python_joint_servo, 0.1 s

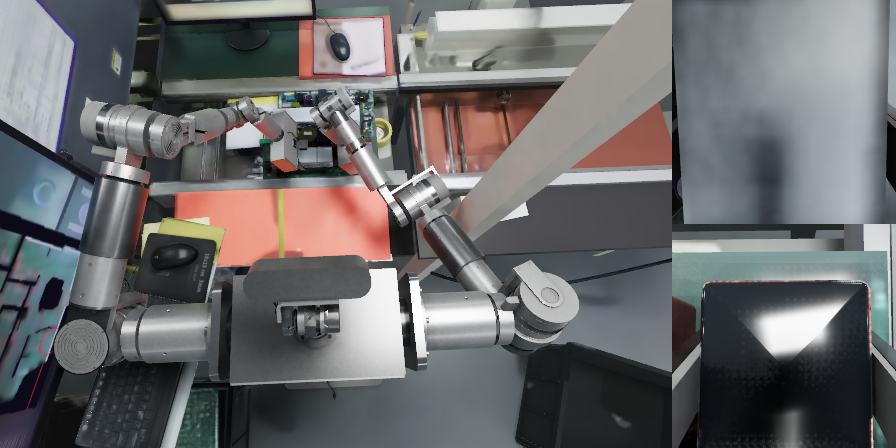R joints 160 -113 -109 -33 -16 114 111, 531 -143 127, 3 -45 -89, -100 -1 -3, 50. L joints 166 -104 -93 -64 -33 -39 -78, 529 59 160, 2 -34 -94, -100 0 -2, 61. Camera -28 -38 1248, 29 0 -96, -4 -100 -1
right.servo_j([2.789, -1.968, -1.903, -0.577, -0.274, 1.996, 1.942])
right.gripper.move(0.050)
left.servo_j([2.892, -1.818, -1.616, -1.114, -0.583, -0.673, -1.355])
left.gripper.move(0.061)

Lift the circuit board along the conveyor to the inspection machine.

right.servo_j([2.788, -1.971, -1.898, -0.567, -0.274, 1.990, 1.952])
right.gripper.move(0.008)
left.servo_j([2.892, -1.818, -1.615, -1.114, -0.586, -0.674, -1.353])
left.gripper.move(0.021)
